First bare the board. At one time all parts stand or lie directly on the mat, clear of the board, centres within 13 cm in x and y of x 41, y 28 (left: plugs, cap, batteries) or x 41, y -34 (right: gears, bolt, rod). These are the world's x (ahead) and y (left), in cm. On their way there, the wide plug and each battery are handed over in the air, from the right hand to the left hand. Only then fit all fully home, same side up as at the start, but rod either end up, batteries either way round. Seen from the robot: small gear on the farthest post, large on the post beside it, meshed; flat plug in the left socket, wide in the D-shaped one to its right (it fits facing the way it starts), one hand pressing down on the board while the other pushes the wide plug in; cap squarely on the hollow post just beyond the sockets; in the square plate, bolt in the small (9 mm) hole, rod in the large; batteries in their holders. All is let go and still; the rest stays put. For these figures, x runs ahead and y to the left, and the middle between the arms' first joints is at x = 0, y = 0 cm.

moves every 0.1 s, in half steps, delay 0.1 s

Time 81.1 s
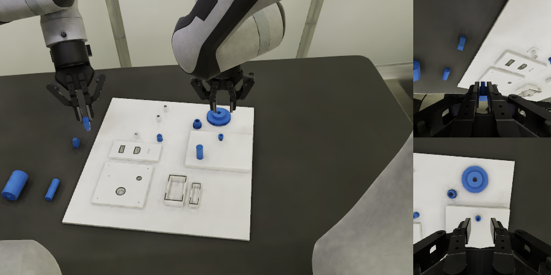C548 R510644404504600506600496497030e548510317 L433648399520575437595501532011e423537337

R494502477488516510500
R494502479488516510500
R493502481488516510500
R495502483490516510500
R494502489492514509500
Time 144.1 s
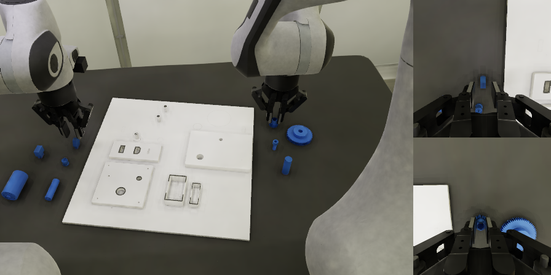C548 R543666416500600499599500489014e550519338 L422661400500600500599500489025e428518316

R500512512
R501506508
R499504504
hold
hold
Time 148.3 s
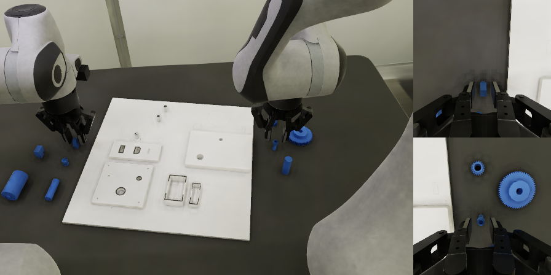C548 R542661397500600500599500489027e552512323 L422667400500600500599500489025e427521321

R500494498
R500496498
hold
hold
hold
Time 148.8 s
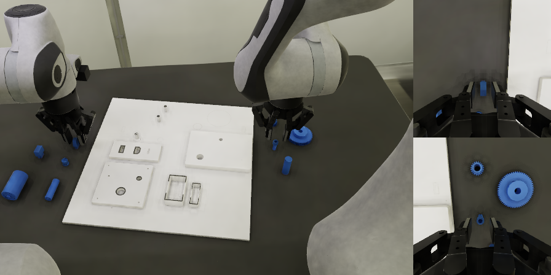C548 R542660397500600501599500489027e553511322 L422667400500600500599500489025e427521321

hold
hold
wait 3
R500510502 L500502500500500500475
R500518502 L500500500500500500475
R500526502 L500500500500500500479
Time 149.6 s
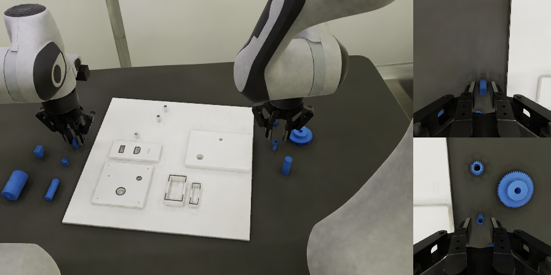C548 R542660397500600501599500489027e553511323 L422667400500600500599500489016e428521320

R500534502 L500500500500500500489
R497538504 L500502500500500500491
R497540506 L500502500500500500491
R497534508 L500482500500500500491
R494524509 L500464500
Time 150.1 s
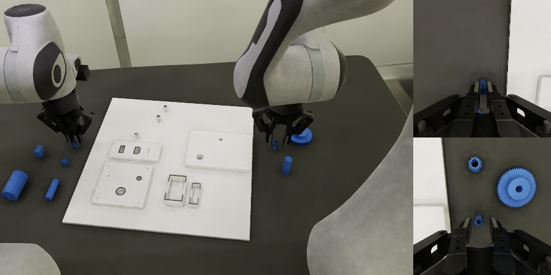C548 R543664396501600500599499489027e552513325 L422667400500600500599500489009e428520320

R494516511 L511436496
R494512511 L524416492498500498491
R494510513 L530416489
R494510513 L556430479497500493491
R494510511 L576450470495498491491
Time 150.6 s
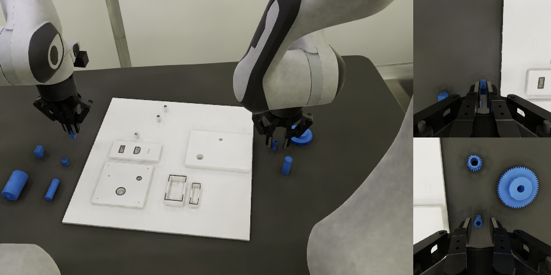C548 R542665396501600500599499489027e551513327 L424656399500600499599500488009e430516313

R497508508 L590466463493498491491
R501506506 L596478460492498488491
R503502505 L598484460492498488491
R504500503 L595486464492498488491
L584506474493498491491
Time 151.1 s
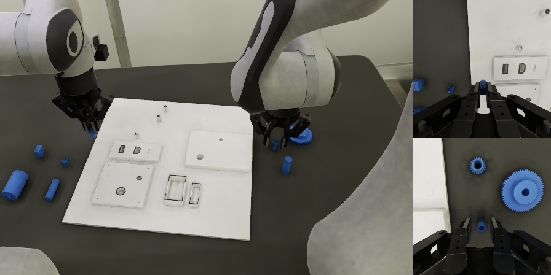C548 R542667397500600500599500489027e551514329 L439650393504600494599496489009e434513306

L573522486493498491491
L551536499495498493491
L533544510497496493491
L519548519499496494491
L513550529501498494491
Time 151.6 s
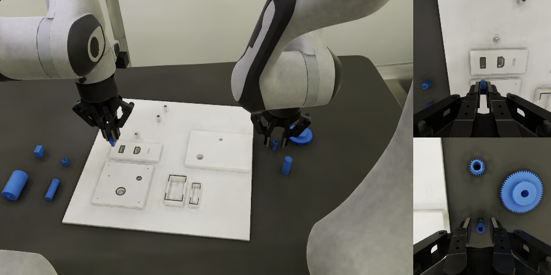C548 R542667398500600500599500489027e551514329 L449652389505599490599493489009e436513307

L512548535503498494491
L512546537503498494491
L510540536
L510536534
L509534532
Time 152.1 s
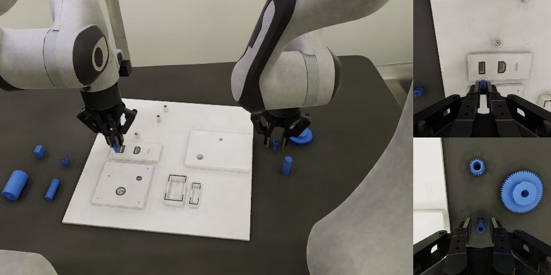C548 R542667398500600500599500489027e551514329 L450658390507599489599492489009e435515312

L507530530
L505528527
L505526527
L505524527
L506524525
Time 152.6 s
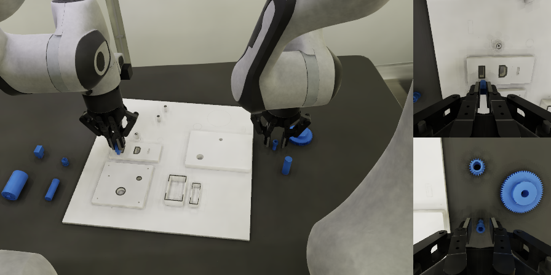C548 R542667398500600500599500489027e551514329 L450661390507599489599492490009e435517314

L506524525
L506522525
L506520525
L504516525
L504516525
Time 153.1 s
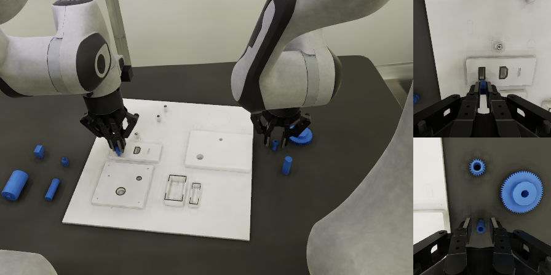C548 R542667398500600500599500489027e551514329 L450662391507599489599491490009e435517316

L505514521
L504512515
L503506509
L502506502
L502506498
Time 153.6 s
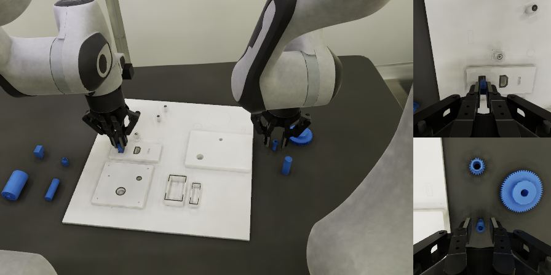C548 R542667397500600500599500489027e551514328 L451663394508599491599491490009e435519318

L501506496
L501506496
L496506497502500498491
L492506497506500499491
L489506496506500499491
L485506493
L487502496
L488498500
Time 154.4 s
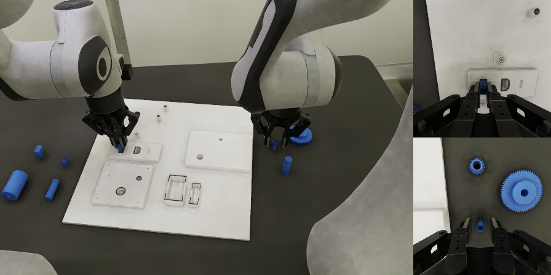C548 R542667397500600500599500489027e551514328 L450664395508599493599491490009e435519318

L489494504
L488492508
L488494508
L488494508
L488494508
L488492508
L488492508
L488492508
L500500500500500500491
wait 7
L500498500506500503491
L500500500509500506491
L500500498513500508491
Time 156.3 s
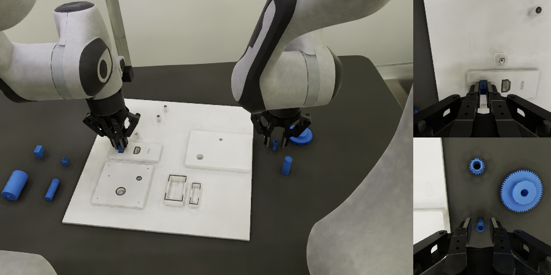C548 R542667397500600500599500489027e551514328 L450665395508599493599491490009e435519319

L500500498516500511491
L502498498516500511491
L502498498518500511491
L500498498513498508491
L500496498509498506491
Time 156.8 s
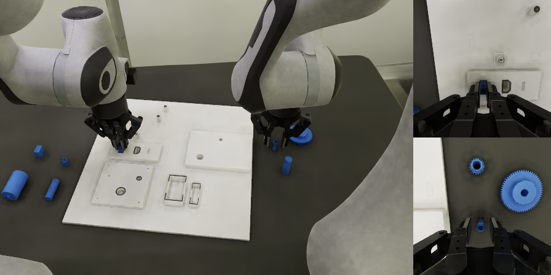C548 R542667397500600500599500489027e551514328 L451666395502600499599498489009e437519318

L500496498508498503491
L500496500506498501491
L500500500500500500491
hold
hold
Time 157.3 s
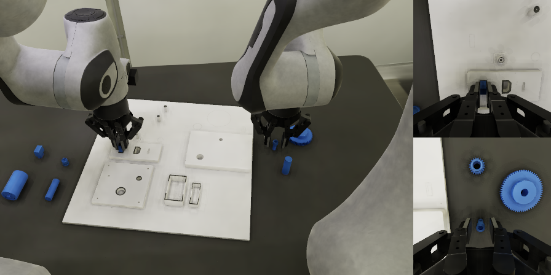C548 R542667397500600500599500489027e551514328 L451666394501600501599499489009e438518317

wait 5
R500500500500500500473 L500500500500500500514
R500500500500500500473 L500500500500500500513
R500500500500500500476 L500500500500500500512
R500500500500500500486
R500500500500500500489 L501482494
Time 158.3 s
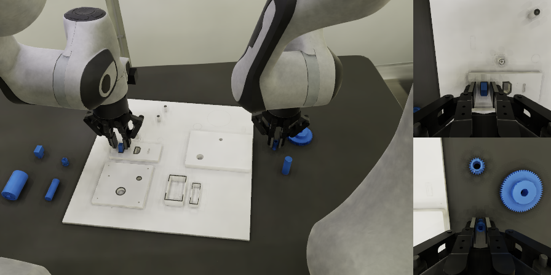C548 R542667397500600500599500489012e551514328 L450665395501600501599499489022e438518317

R500500500500500500489 L503462494
R500480500500500500489 L496432489
R500460500 L489404482
R490438498 L464406463
R481422495 L442420448
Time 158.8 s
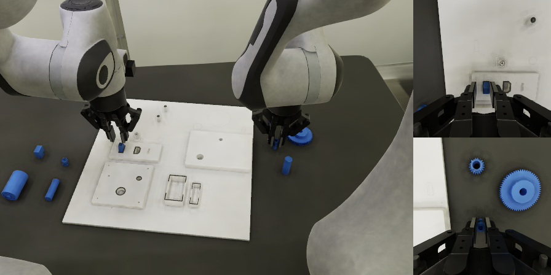C548 R542665397500600500599500489012e552513326 L449659397500600502599500489021e437516314

R471414489 L427440431
R476434488 L443464431
R455452478500498498490 L443472427
R437470467 L441474427
R418482458497498495490 L434470426
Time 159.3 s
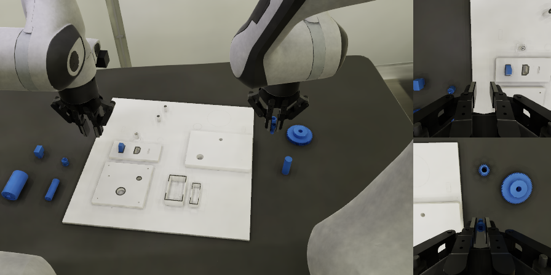C548 R538652397500600500599500488012e554509316 L436651391500600502599501489021e435511303

R429490462 L448472436
R427494463 L444470434496500497500
R425496463498498498490 L443468431
R418496460 L435468426
R433496466 L450472437
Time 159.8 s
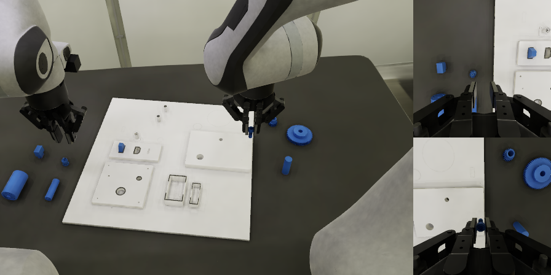C548 R524650391502600498599498489012e552508312 L423649384499600502599501490021e433509297

R428496468498498498490 L456474438
R424496467499500496490 L463476441496500497500
R412496467 L461476441
R427496473499498496490 L472478449
R423498475 L481480454
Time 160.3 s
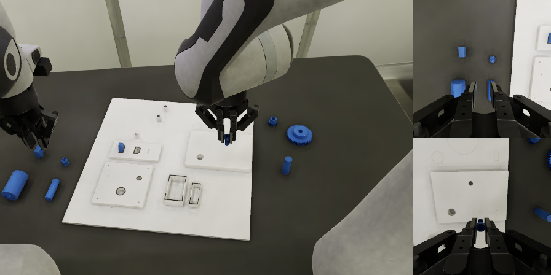C548 R511649385504600497599496489012e550508311 L412646378499600501600501491021e432508291

R421500474497498495490 L491484460
R412502471 L494486462
R427506477 L500488465
R423508477496498497490 L503490468
R419510476 L507490471
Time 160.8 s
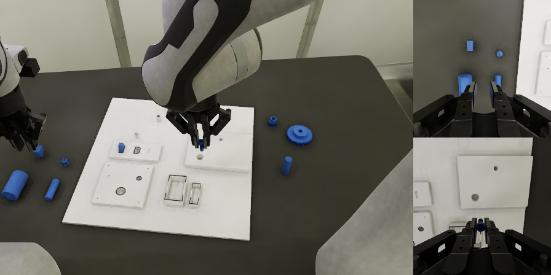C548 R497647379505600496599494489012e547509310 L408645375499600501600501491021e432507288

R407510472495500495490 L509490473
R421510476 L509490473
R417512476 L509490473
R413512475 L508490477
R405512472497498495490 L505492485
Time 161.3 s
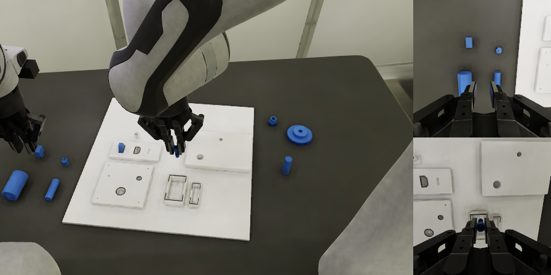C548 R484647374507600495599492489012e543510312 L409644373499600500599501490021e432507287

R423512477 L504496490
R422526483
R423540487496500497490
R438540494 L501504504
R452546498 L501504504
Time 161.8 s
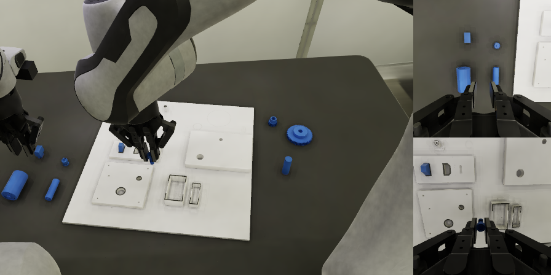C548 R472648370508599494599491489012e538512315 L409643371500600500599500490021e432507284

R463550504 L501504506
R468552509 L501504506
R470552509 L499504506
R470552511 L499504506
R470550511 L499504506
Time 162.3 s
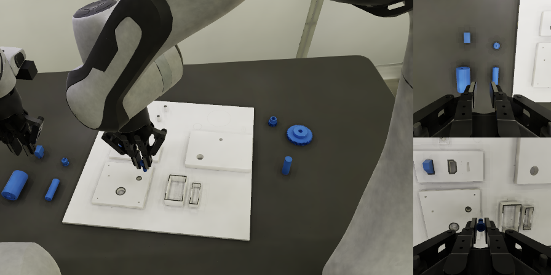C548 R468654371510599492599489489012e533515320 L409643371500600500599500490021e432507284

R472544509 L499502506
R474540508 L499502506
R476536508 L499502506
R479530506 L499500504
R481528505
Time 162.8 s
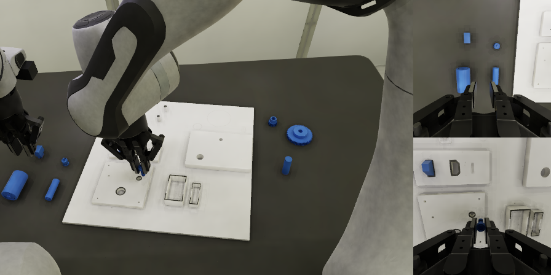C548 R467659372510599491599489489012e530518324 L409643372500600500599500490021e432507284

R481526503
R481526503
R481526503
R481526503
R483526503
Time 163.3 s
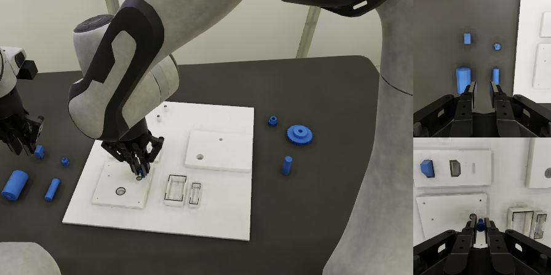C548 R466660372510599491599489489012e529518325 L409643372500600500599500490021e432507285

R483524503
R483522503
R483518503
R483516503
R486514502
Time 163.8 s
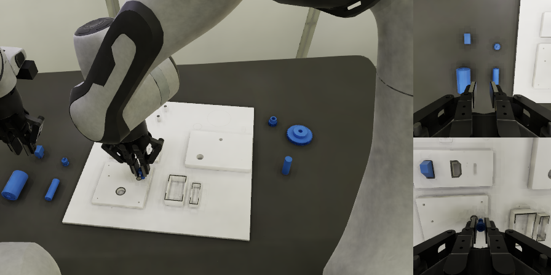C548 R466662372510599492599489489012e528519326 L409643372500600500599500490021e432507285

R490512500
R494506501
R500504500
R502504500
R502504498
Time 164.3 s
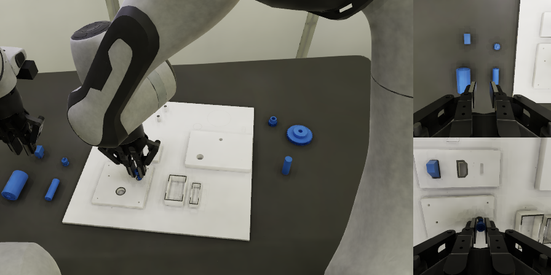C548 R464663372509599493599490489012e527520326 L409643372500600500599500490021e432507285

R502504498
R502504498
R502504498
R502504498
R500504498502498498490
R498504500504498499490
R496504501
R496504501
R496502501
R495500503
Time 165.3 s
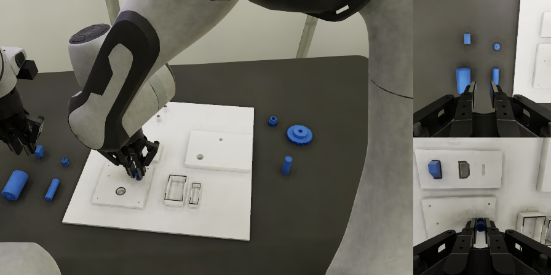C548 R463664373510599494599490490012e526520327 L409643372500600500599500490021e432507285

R495496503
R495498503
R495498503
R495498503
R495496503
R495496503
R500500500
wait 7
R500500500503500505490
R500504498507500507490
R500504498510500512490
R502502498512500514490
R502500498511500516490
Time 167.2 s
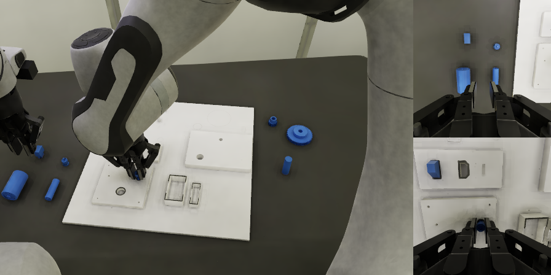C548 R464665373508600497599492490012e526520326 L409643372500600500599500490021e432507284

R502496498511500516490
R500496498510500512490
R500494498507500507490
R500492498505500505490
R500490498
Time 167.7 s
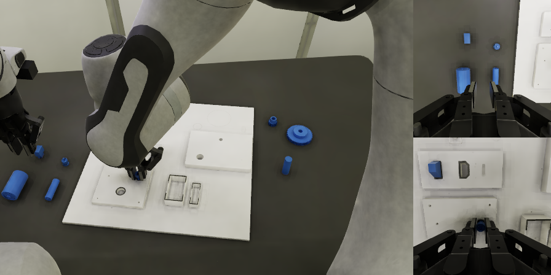C548 R464666372502600502599498490012e527519325 L409643372500600500599500490021e432507284

R500500500500500500490
hold
hold
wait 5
R500500500500500500514
R500500500500500500513
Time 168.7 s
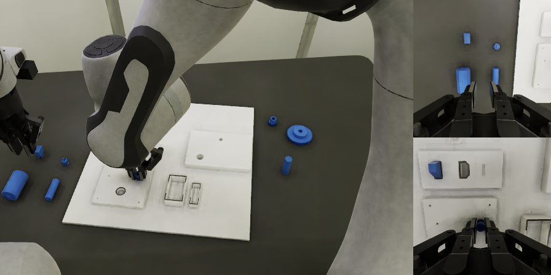C548 R464666372502600502599499490012e527519325 L409643372500600500599500490021e432507284

R500500500500500500513
R500498500500500500505
R502476500 L510510514
R502456500 L518518527
R504430499 L532534548500500500508
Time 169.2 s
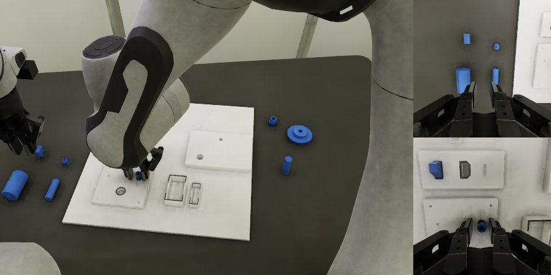C548 R463666373501600502599499490025e527519325 L410643372500600500599500489021e432507285

R511408496 L542550564498498500508
R514404490 L543556570496498499505
R544414489 L537566567
R575432490 L530572562
R601448489 L523576555
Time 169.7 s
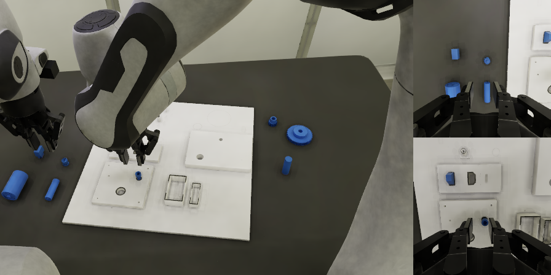C548 R463654375501600504599499489025e532515320 L416649379500600501599500488029e432509294

R620464488 L515572543
R626474487 L510564534
R624480487 L507558528
R598484484 L506544523
R594484486 L507530519
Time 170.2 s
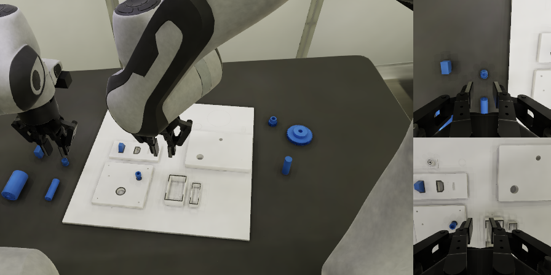C548 R480650377503600503599498489025e541511314 L418659383500600500599500488029e431512305

R595486488497498504500 L507520519
R605488490 L505514517
R589488489 L505512517
R591488489499498506505 L506512515
R593486488499498506505 L506512513
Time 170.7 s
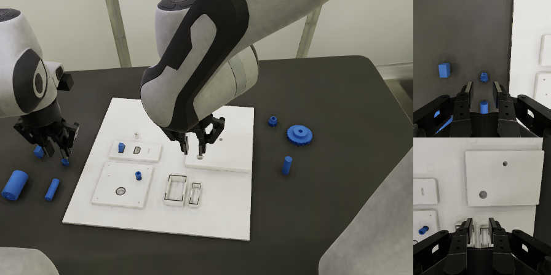C548 R496650378503600501599497488026e547509310 L418661384500600500599500489029e430513308

R601488489 L502510511
R585488488 L499506506
R587488488 L496502501
R589488487 L496500499
R599490489 L496496497
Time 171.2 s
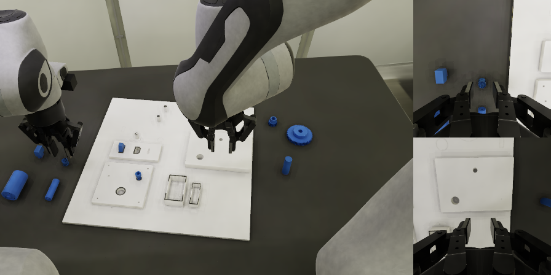C548 R511650379502600501599498488030e552507306 L419662386500600499599500490029e430515310

R583490488 L498496498
R587490488 L498496498
R589492489 L500496498
R599492489 L500496498
R585492488 L500496498
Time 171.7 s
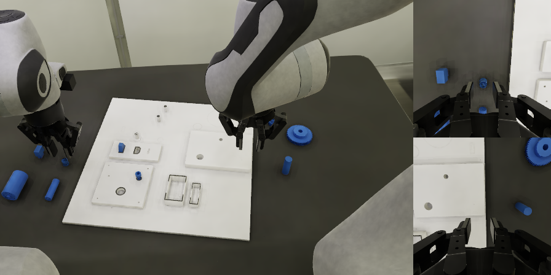C548 R526650380501600500599499487030e556507303 L419662386500600499599500490029e430515310

R579498487 L500496498
R571502488 L498496498
R565506487500496502500 L498496498
R561506486 L498496498
R551506486 L498496498
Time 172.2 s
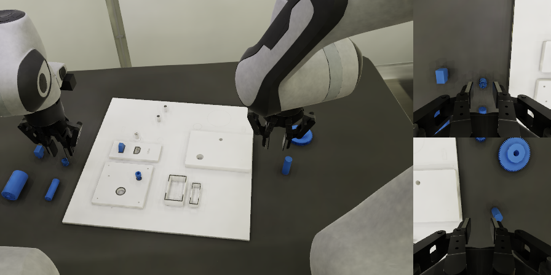C548 R539650381501600500599499487030e560506302 L419662386500600499599500490029e430515310

R535504486 L499498496
R525510486 L499498496
R517514485 L499500496
R517520485 L499500494
R516524487 L501500494
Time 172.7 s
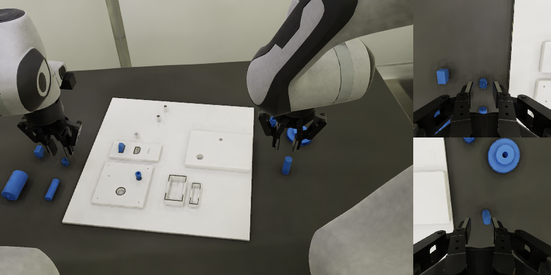C548 R544651381500600500599500487030e560506302 L419662386500600500599500490029e430514310

R516526487 L501500496
R516526487
R514520488
R512514488
R510510488
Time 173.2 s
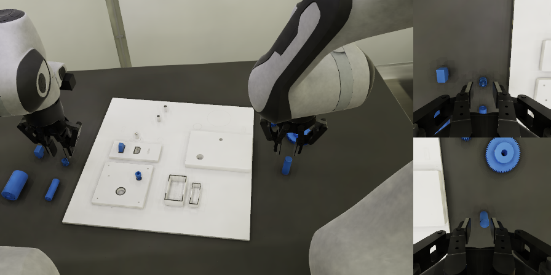C548 R545655381501600500599499487030e559507305 L419662386500600499599500490029e430514310

R510506488
R510504490
R508502489
R504502490
R499500494
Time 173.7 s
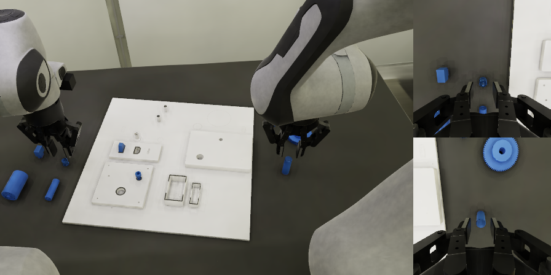C548 R546656380501600500599499489030e559507306 L419662386500600499599500490029e430514310

R497498495
R494496499
R496496499
R498496500
R500496500
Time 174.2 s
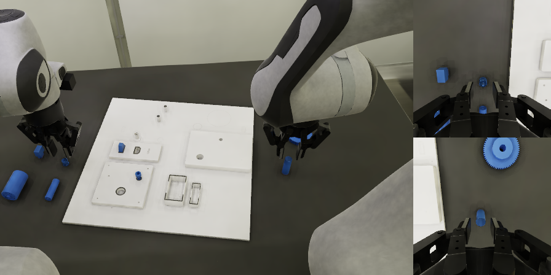C548 R546656380500600500599500489030e559507306 L419662386500600499599500490029e430514310

R500496500
hold
hold
hold
hold
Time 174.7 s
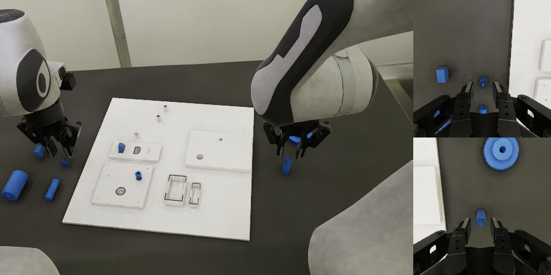C548 R546656380500600500599500489030e559507305 L419662386500600499599500490029e430514310

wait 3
R500510500 L500510500
R500518500 L500518500
R500520500 L500518500
R500526502 L500524500
R501530504 L500526502
R501532506 L499530504
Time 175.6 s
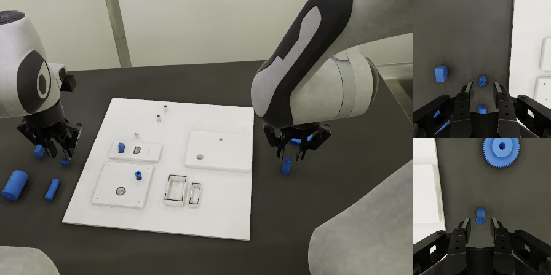C548 R546657379500600500599500488030e559507306 L419663385500600499599500490029e430515310

R499532506 L499530508
R499534508 L499532508
R497532508 L498532510
R497528508 L498526510
R497522508 L498522512
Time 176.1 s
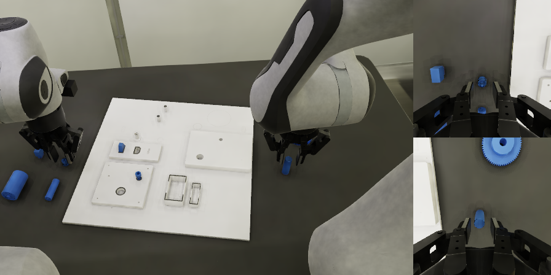C548 R547660379500600500599500488030e558508310 L419666384500600498599499490029e429516312

R496516510 L498516512
R496512510 L498514512
R496512511 L498514514
R496510510 L498514514
R497508508 L498512510
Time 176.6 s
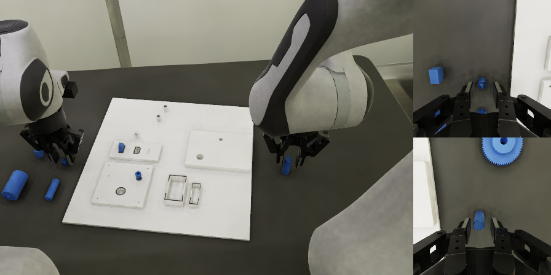C548 R547662379500600500599500489030e557508312 L419667385500600499599500489029e429516313

R499506506 L499510508
R499502504 L499506508
L499502506
L499498504
hold
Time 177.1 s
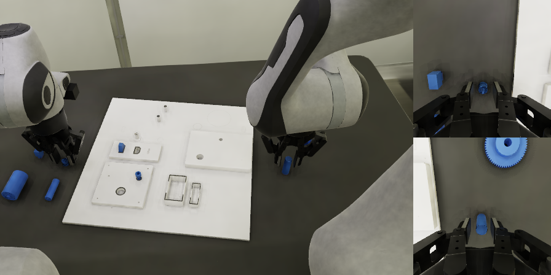C548 R546663380500600500599500489030e556509314 L419668386500600499599500489029e429517315

hold
hold
hold
hold
hold
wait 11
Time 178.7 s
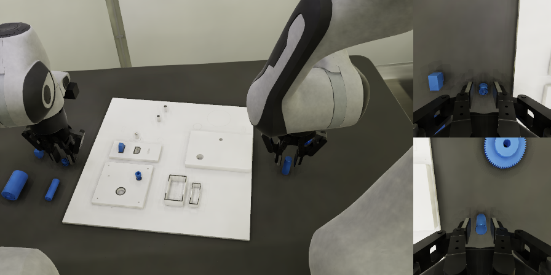C548 R546662380500600500599500489030e556509314 L419668386500600499599500489029e429517315

hold
hold
hold
L501500496500500500471
L500500498500500500471
L500500498500500500475
